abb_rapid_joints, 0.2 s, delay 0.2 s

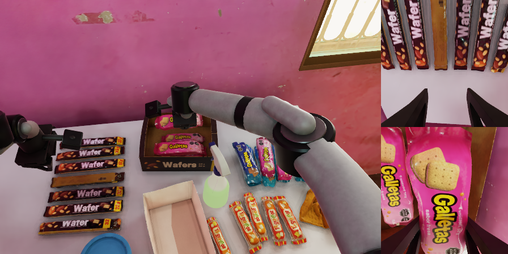R joints -81 -1 -82 -52 19 44 -47, 587 7 120, 30 -2 -95, 95 -4 30, 45. L joints -92 59 -96 -74 15 0 -61, 456 372 164, 9 0 -100, -100 4 -9, 43. Camera 11 62 778, 64 -8 -77, -13 -99 0
T_ROB_R: MoveAbsJ [-80.9,-0.6,-81.9,-52.5,19.5,43.9,-47.0], vmax, fine, tool0;
T_ROB_R: g_MoveTo 45.4;
T_ROB_L: MoveAbsJ [-91.6,58.6,-96.0,-74.4,15.3,0.0,-61.4], vmax, fine, tool0;
T_ROB_L: g_MoveTo 42.5;

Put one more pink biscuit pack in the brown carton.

T_ROB_R: MoveAbsJ [-75.2,-4.0,-81.3,-47.7,16.7,43.5,-43.3], vmax, fine, tool0;
T_ROB_R: g_MoveTo 40.5;
T_ROB_L: g_MoveTo 43.1;
